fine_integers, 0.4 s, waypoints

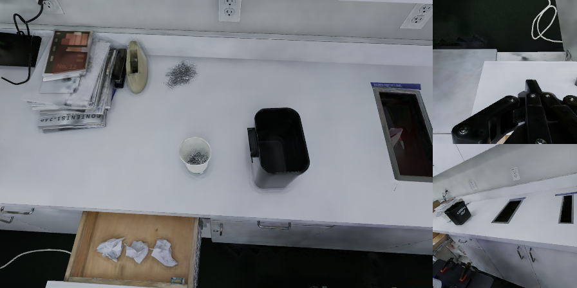R 155 509 -65, 25 -2 -97, 5 100 0, 0. Camera 227 397 792, 45 0 -89, 1 -100 0
15450,50934,-6516,767,28895,-167,0

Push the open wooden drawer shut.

19070,52102,-9518,677,28169,-77,0
